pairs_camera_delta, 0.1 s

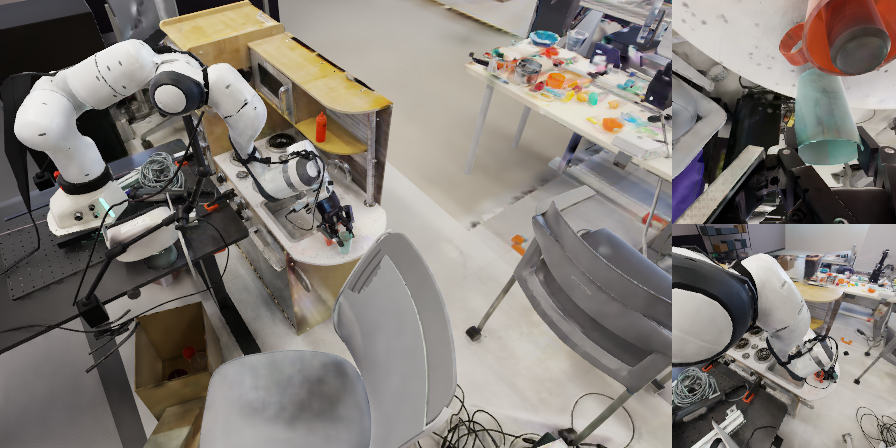R 31 50 1418, 43 85 31, 68 -53 51, 48. Camera 1118, 0 -69 -72

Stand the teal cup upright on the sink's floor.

position x=-8 y=-44 z=-37 rotation rx=-0.1 ry=+0.7 rz=+0.6 grip=-40
